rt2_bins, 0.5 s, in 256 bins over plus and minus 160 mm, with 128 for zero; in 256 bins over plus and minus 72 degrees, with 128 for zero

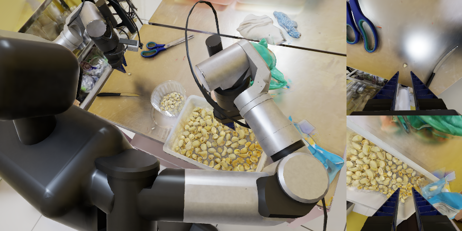R 306 -269 94, 0 0 -100, 60 -80 0, 35. L 392 299 46, 1 0 -100, -87 -49 -1, 35. Camera 29 -436 814, 27 46 -85, 48 -83 -29

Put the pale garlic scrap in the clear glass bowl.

0 128 128 128 128 128 128 169 127 126 108 127 128 111 170
